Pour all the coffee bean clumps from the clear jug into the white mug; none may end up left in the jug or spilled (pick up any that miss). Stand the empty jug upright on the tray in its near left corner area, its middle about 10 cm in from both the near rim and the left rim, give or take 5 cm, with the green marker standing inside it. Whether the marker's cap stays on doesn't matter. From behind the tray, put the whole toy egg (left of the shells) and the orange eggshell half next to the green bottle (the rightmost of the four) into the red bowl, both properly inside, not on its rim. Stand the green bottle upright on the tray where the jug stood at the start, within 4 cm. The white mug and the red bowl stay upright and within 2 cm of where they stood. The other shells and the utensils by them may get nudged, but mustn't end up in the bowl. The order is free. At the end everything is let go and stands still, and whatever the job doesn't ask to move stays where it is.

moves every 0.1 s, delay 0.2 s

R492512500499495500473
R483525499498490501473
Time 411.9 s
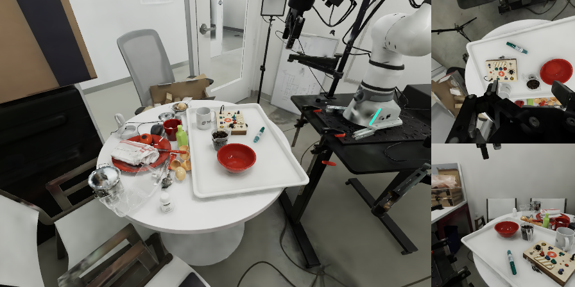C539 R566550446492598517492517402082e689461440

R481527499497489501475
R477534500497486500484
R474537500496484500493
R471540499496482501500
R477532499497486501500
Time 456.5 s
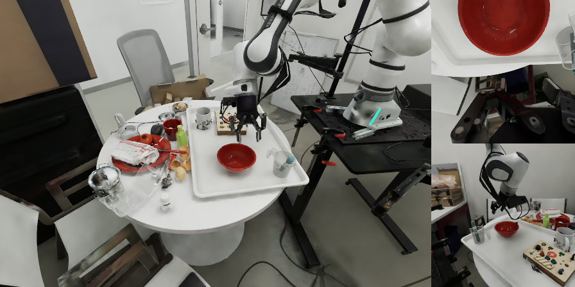C539 R531620391506584446600498507059e605482446

R451510493508519498517
R450511494508519498517
R452512494508519499514
R450514493508519499506
R449515493508520499500
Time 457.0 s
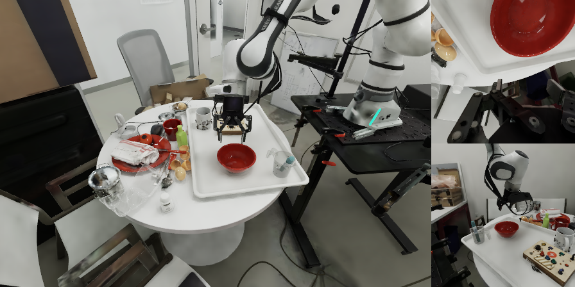C539 R516621390496588453599498487073e601485440

R450516493508519499500
R449518493508519499500
R447519493509519500500
R448519493508519500500
R447519493509519500500e483542467
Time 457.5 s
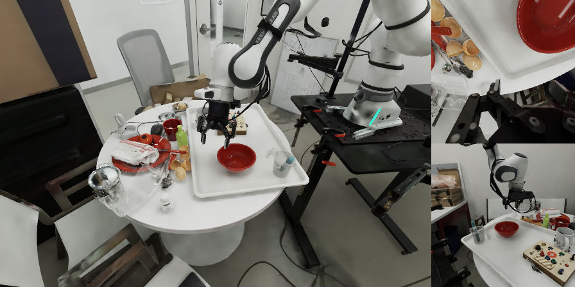C539 R500624388487592463594499466076e596493431

R446520492509519501500
R447519493508519501500
R450522493508519501500
R454524492508518500500
R460523492507516499500
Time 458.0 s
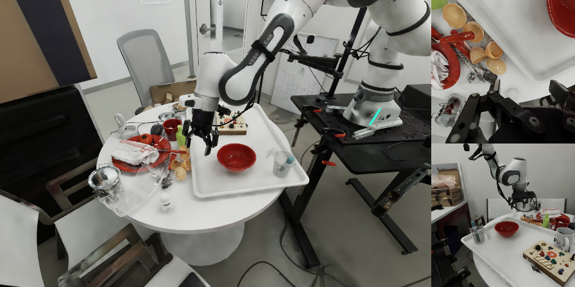C539 R483630387480595476584504446076e592505422

R466521491506513499500
R473519492505511500500
R479516494505509500500
R484514494504508499500
R487511494504507499500
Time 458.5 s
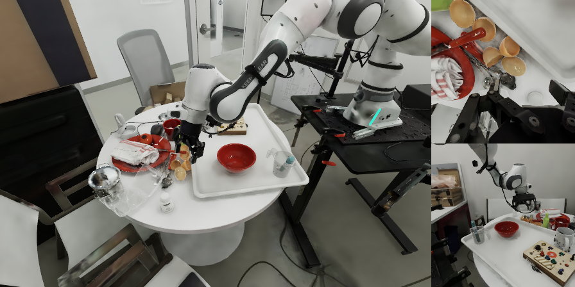C539 R472637386476596486574509434076e589519415

R489509494503506499500
R490508495503505499500
R491508495503505499500
R492507495504505499500
R494505495503504499500
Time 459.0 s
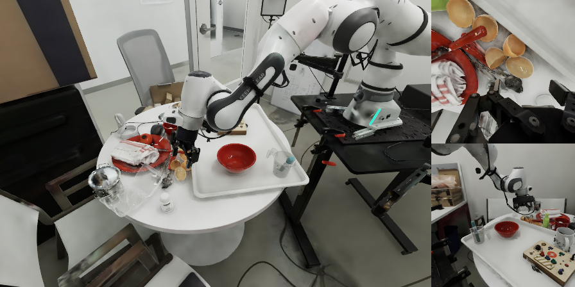C539 R469642386475596490570510429076e588527413

R496503494503503499500
R497501494502502499500
R498499495502502499500
R498498496502502499500
R499498496502502499500
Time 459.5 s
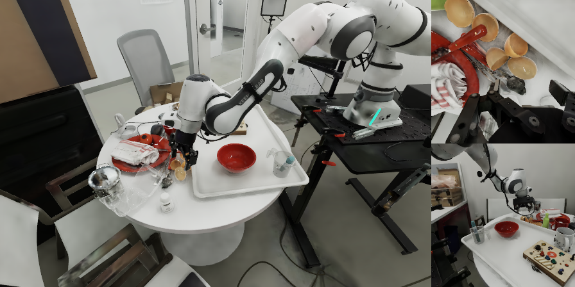C539 R467644386475596491568511428076e587530412

R499499496
R500500496
hold
hold
R500500502
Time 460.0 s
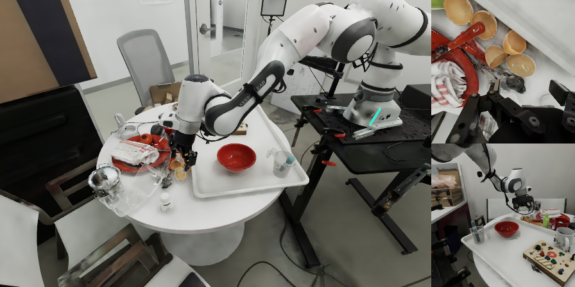C539 R467643384475597493567512427076e588531411

R500500502
hold
hold
hold
R500500500501495500477
R500500500502489501477
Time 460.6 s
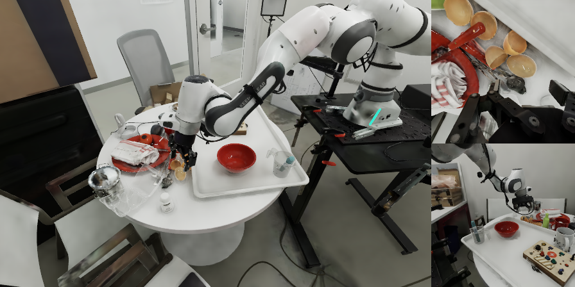C539 R467643385475597494567513427076e588532411

R499501500504482501480
R499501499505476502489
R499502499505473502500
R498502498505472502500
R497502498505471502500
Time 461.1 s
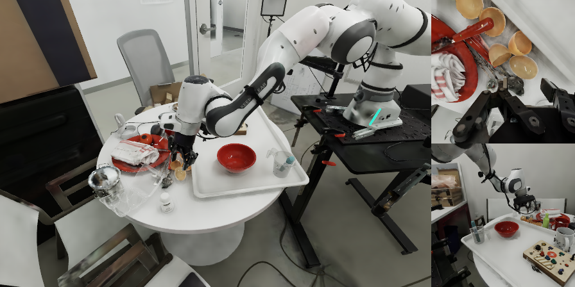C539 R467644385475597496577517439053e588532411

R497501497504471503500
R497502496504471503500
R497502496504471503500
R496502496504471503500
R495502495504471504500
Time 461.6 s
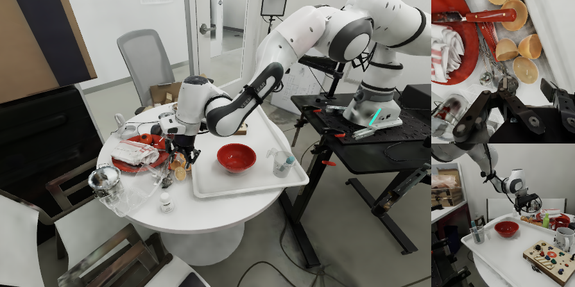C539 R467644386475597496593522469053e587532413

R495504495504471504500
R495506495504472504500
R495512494502479504500
R495518494500485503500
R495522493499491503500
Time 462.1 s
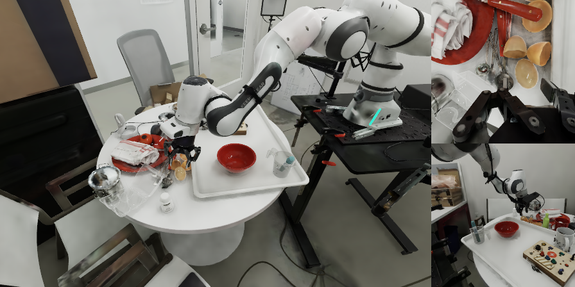C539 R467646387475597496597525502053e586533415

R495524493498494503500
R494524492498495503500
R493523492497496503500
R492516493497496504500
R492509493497497503500
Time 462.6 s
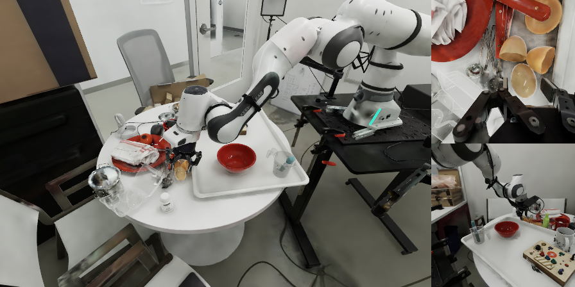C539 R467654387476597496597524510053e586540416

R492502494497497503460
R493499493497497503460
R494498493497497503460
R496499494497497502460
R496499495498498502460
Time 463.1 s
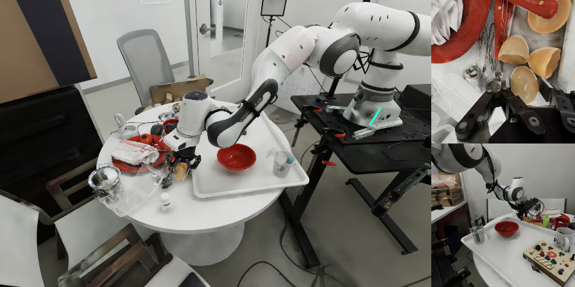C539 R466657386475597495596525510045e586544417

R497500497499498502460
R498501498
hold
hold
hold
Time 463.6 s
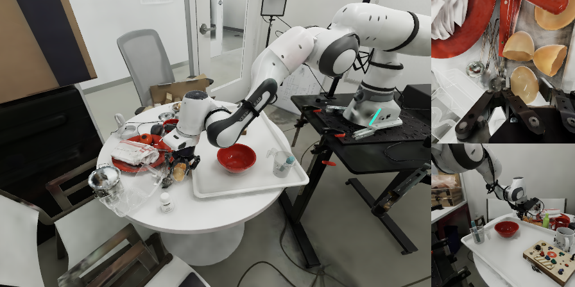C539 R465657385473596493595527512045e586545417

R502485501
R503472501
R507453502
R513437504
R518435504501501497490e505421504
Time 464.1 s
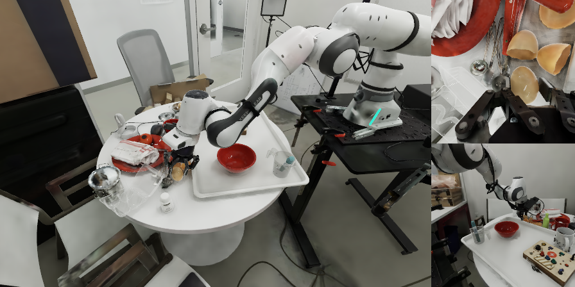C539 R463653385471595492595530512045e586541417

R522439504501501496490e507423505
R525460505501501495490
R525479506501502495490
R524493507501503495490
R521499506501503495490
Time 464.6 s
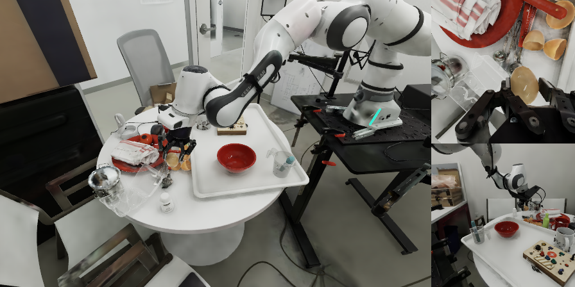C539 R463634384470595491594531514045e586527418

R518499505500503496490
R515497505500503497490
R514497505500502497490
R513500505501502497490
R511504504501501497490
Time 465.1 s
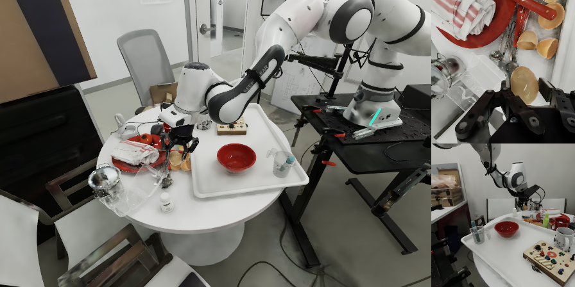C539 R465633385471595492595530513045e586523418

R509508503
R505507501
R501505500
R498502499
R497500499
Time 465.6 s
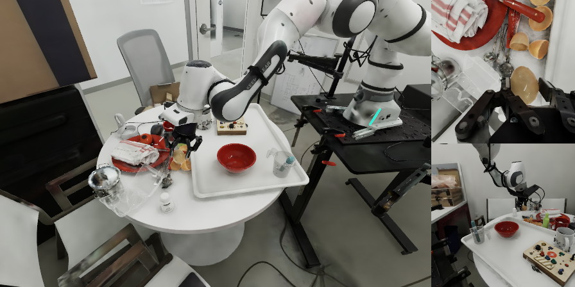C539 R468633386474596493596527512046e587520419

R497500499
R497500499
R497500499
R497500499
R497500499
R498501499
R499502500
R499503500
R499503500
